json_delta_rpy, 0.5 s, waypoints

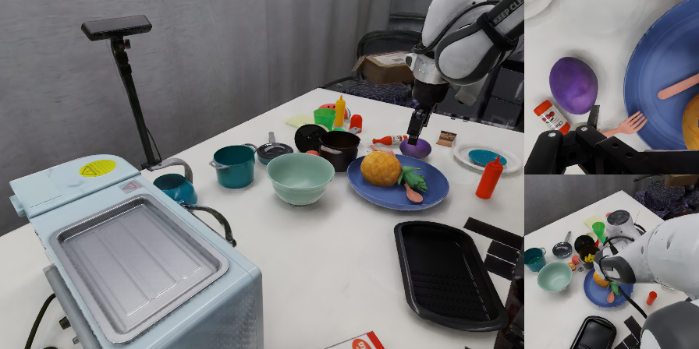R 530 -280 122, 5 -17 -98, -9 98 -18, 89. Camera 312 576 512, 57 -62 -54, -75 -66 -3

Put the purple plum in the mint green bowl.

{"arm": {"position": {"x": 23.0, "y": -95.3, "z": -5.7}, "rotation": {"roll": 4.7, "pitch": 5.3, "yaw": 4.1}}}
